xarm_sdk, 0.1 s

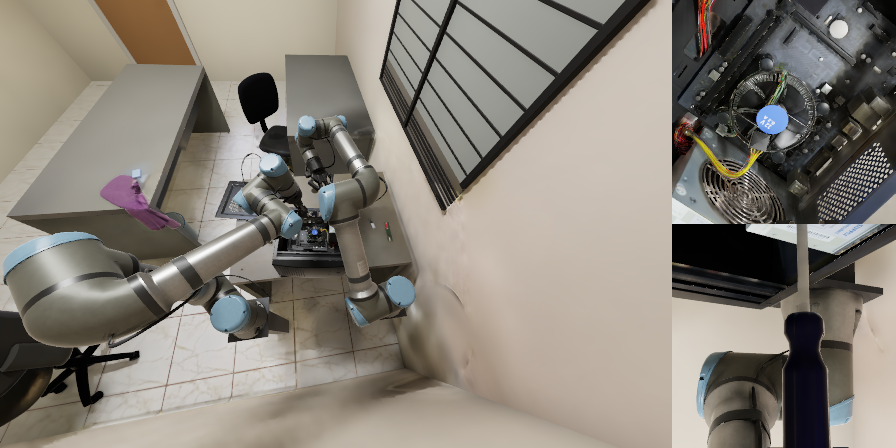R 473 -81 334, -88 -32 -36, 36 -93 -4, 20. L 394 48 335, 11 -18 -98, 85 53 0, 12. Camera -110 5 1075, 48 -12 -87, -13 -99 6
right.set_servo_cartesian([473.3, -80.6, 334.2, -174.0, 68.9, 26.4])
right.set_gripper_position(190)
left.set_servo_cartesian([394.0, 47.8, 335.4, 180.0, 12.3, 122.1])
left.set_gripper_position(117)

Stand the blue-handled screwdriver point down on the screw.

right.set_servo_cartesian([472.7, -79.2, 318.5, -174.5, 69.5, 25.9])
right.set_gripper_position(0)
left.set_servo_cartesian([394.0, 47.8, 335.2, 180.0, 12.3, 122.1])
